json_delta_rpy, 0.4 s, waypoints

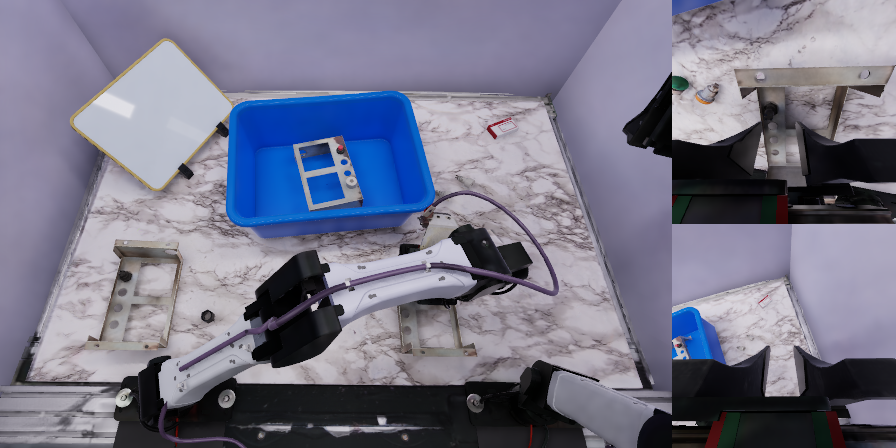R 338 -405 332, 83 -25 -49, -29 -96 -1, 40. L 194 -119 36, 41 17 -89, 2 -98 -18, 55. Camera -24 32 715, 47 0 -89, 1 -100 1

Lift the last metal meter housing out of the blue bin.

{"left": {"position": {"x": 30.0, "y": 11.6, "z": 99.7}, "rotation": {"roll": -5.1, "pitch": -4.3, "yaw": -0.2}, "grip": 0.62}}
